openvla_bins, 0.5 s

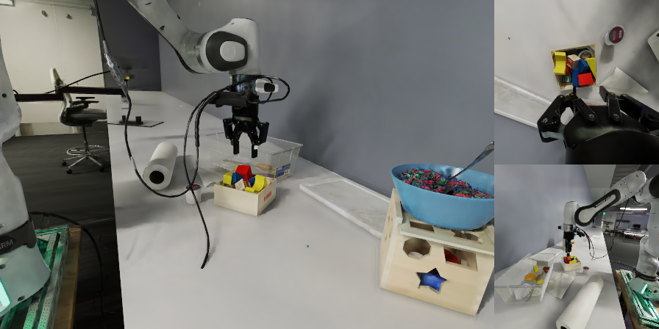R -5 -33 816, 0 95 32, -83 -18 53, 59. Camera 362, 4 -95 -32

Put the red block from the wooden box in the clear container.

128 154 137 129 129 129 171
